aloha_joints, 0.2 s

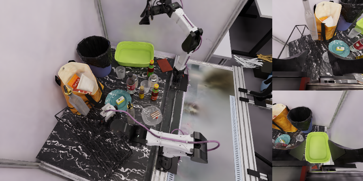R joints -41 89 105 -40 -48 -18, 378 -472 404, 95 18 -26, 18 -98 -1, 86. L joints 3 67 54 -2 26 12, 385 263 280, 90 -39 -22, -42 -90 -10, 82. Camera 142 451 972, 15 -49 -86, -96 -28 0
[0.058, 1.161, 0.945, -0.029, 0.456, 0.212, 0.95, -0.710, 1.547, 1.829, -0.705, -0.844, -0.312, 1.00]

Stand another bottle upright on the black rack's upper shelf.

[0.147, 1.039, 0.836, -0.117, 0.643, 0.292, 0.96, -0.710, 1.547, 1.829, -0.705, -0.844, -0.312, 1.00]
